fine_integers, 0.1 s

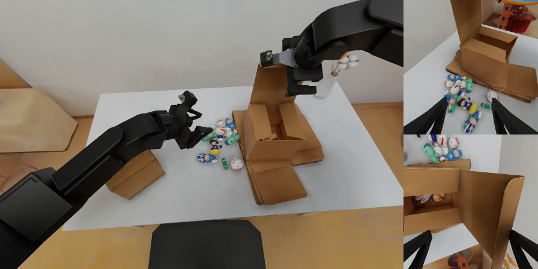R 601 -212 321, 36 1 -93, 93 2 36, 99. L 500 20 245, 43 -77 -47, -87 -50 3, 59. Base. Camera 220 24 672, 50 0 -87, 0 -100 0
60138,-21195,32148,20034,20434,3818,9934,50016,1951,24507,20079,-11390,11907,5858,0,0,0

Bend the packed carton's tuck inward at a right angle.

60158,-21464,31590,20901,20908,2490,9997,50013,1947,24504,20083,-11389,11891,6000,0,0,6
